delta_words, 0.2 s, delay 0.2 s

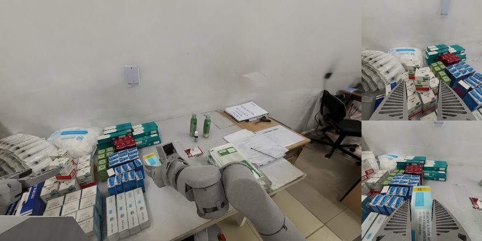R -96 455 418, -47 55 69, 83 0 56, 55. L -456 407 334, -6 52 85, 100 0 8, 79. Base. Camera 613, 1 51 86, 100 -2 0

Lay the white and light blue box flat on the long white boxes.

R left 58 down 13 near 96 ccw 10 close 5 L right 0 open 1
